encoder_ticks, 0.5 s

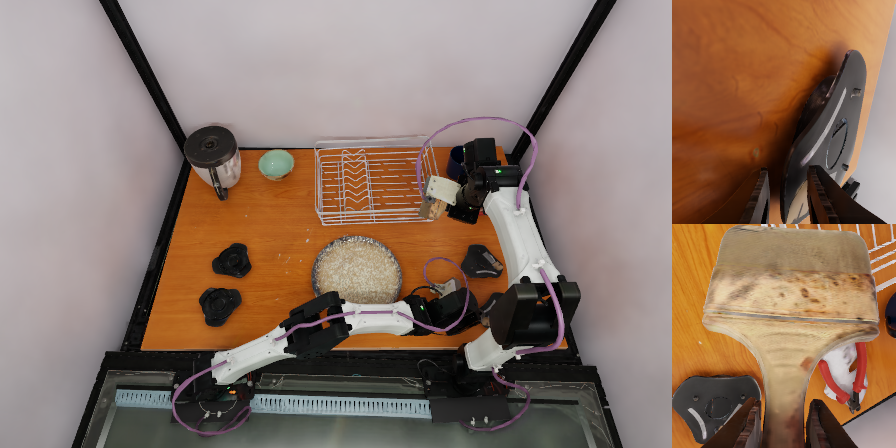R joints -1 90 89 -65 1 -69, 367 -302 220, 41 0 -91, 86 -34 39, 18. L joints -78 152 121 -4 0 -90, 154 -369 18, 18 -79 -59, 14 -57 81, 17. Camera -155 -12 967, 54 1 -84, -1 -100 -2
2041,3070,3064,1310,2055,1258,18,1163,3782,3421,2003,2045,1019,17

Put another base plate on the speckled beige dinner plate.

2041,3070,3064,1310,2055,1258,0,1164,3706,3331,1995,2049,1024,18
